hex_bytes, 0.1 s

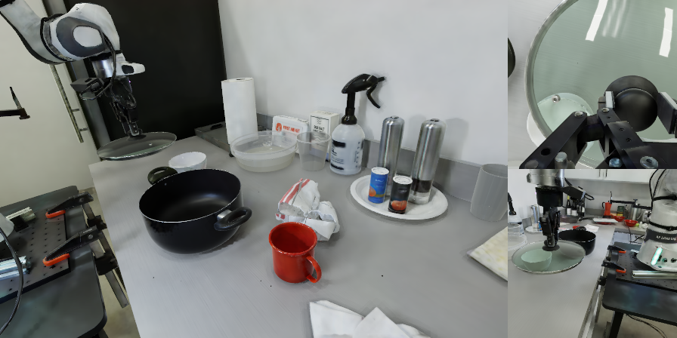R -415 211 785, 1 100 0, -76 1 65, 45. Camera 409, -4 44 90, 100 9 0

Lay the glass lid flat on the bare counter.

7F585C818800800800F0A
